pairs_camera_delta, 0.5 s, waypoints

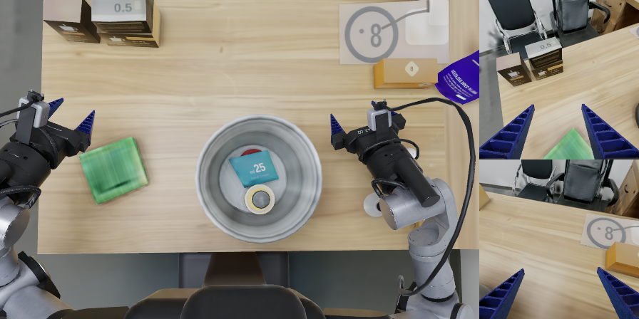R 273 -118 918, -26 -75 61, 95 -30 4, 103. L -336 -107 786, 26 -72 65, 93 37 3, 68. Camera 1111, 2 -5 -100

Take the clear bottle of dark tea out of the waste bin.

L: position x=+116 y=+55 z=-10 rotation rx=-5.0 ry=-5.2 rz=+36.0 grip=-1
